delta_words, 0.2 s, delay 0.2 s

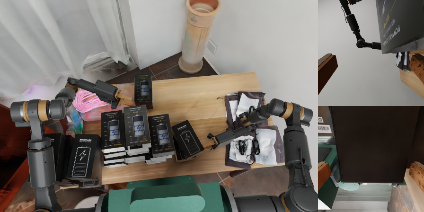R 223 1073 286, -92 0 -38, -1 100 2, 72. L -136 835 428, 93 7 -36, -3 99 10, 64. Camera 1162, -1 90 44, 100 1 0

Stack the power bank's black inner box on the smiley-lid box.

R right 3 up 22 tipaway 0 open 1 L left 7 up 20 away 10 ccw 8 close 6
